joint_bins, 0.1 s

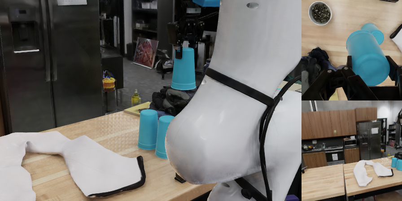R joints -15 -4 -25 -110 1 107 -41, 349 417 301, -3 0 -100, -100 -1 3, 55. Camera -419 -231 488, 66 68 -31, 72 -69 0

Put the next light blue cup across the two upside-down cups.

131 131 131 123 129 135 133 45
